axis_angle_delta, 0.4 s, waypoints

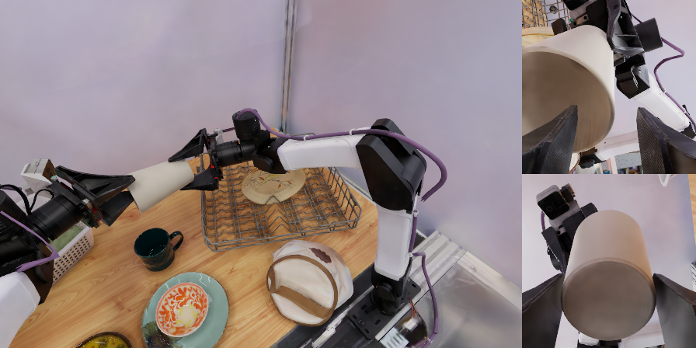R 424 -12 277, 41 90 -14, -28 -2 -96, 66. L 399 98 314, 44 -90 -1, -22 -12 97, 45. Camera -47 89 684, 60 -41 -68, -57 -82 0

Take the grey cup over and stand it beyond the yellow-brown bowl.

right position: 0.0 0.0 0.0; gripper: 2.6
left position: 0.9 -1.7 0.0; rotation: 0.13 -0.99 -0.07 0.8; gripper: 4.7
